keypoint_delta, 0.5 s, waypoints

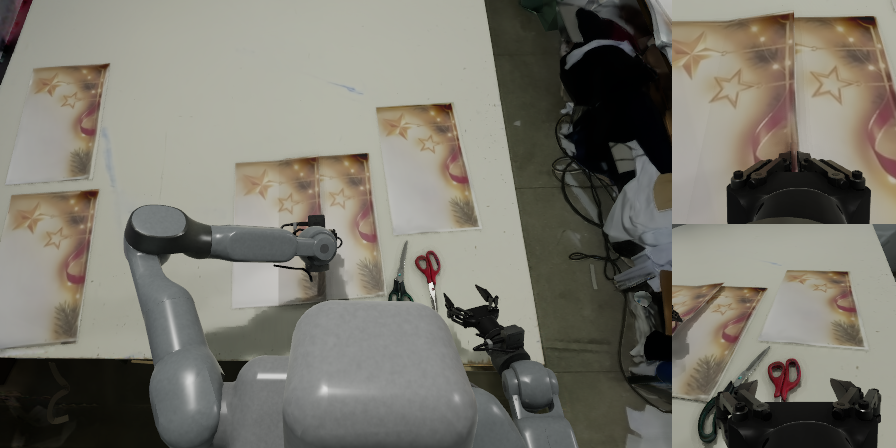R 329 1087 254, -22 59 77, 97 3 26, 89. L -42 1189 456, -1 87 49, 100 -2 7, 9. Camera 1233, 0 93 38, 100 0 0

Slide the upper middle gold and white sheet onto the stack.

L607501516492501499509501500
